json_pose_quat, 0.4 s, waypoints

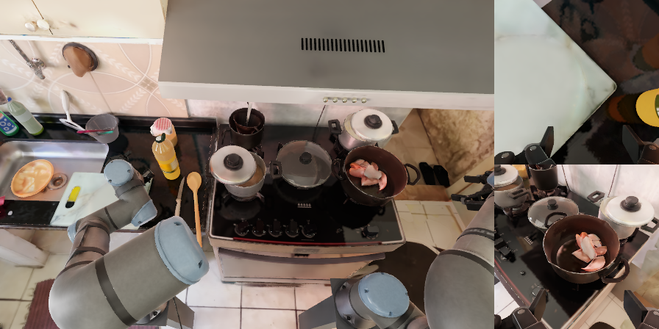R 281 -602 334, 50 50 -70, 70 -71 0, 88. L 374 442 102, 34 16 -93, 70 -70 13, 80. Camera -138 37 1062, 55 -1 -83, 2 -100 2
{"right": {"position": [0.281, -0.602, 0.334], "rotation": [0.147, -0.853, -0.351, -0.356], "gripper": 0.088}, "left": {"position": [0.374, 0.442, 0.102], "rotation": [0.008, -0.902, -0.386, -0.192], "gripper": 0.080}}

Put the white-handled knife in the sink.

{"left": {"position": [0.351, 0.312, 0.061], "rotation": [0.004, -0.996, -0.035, -0.087], "gripper": 0.079}}
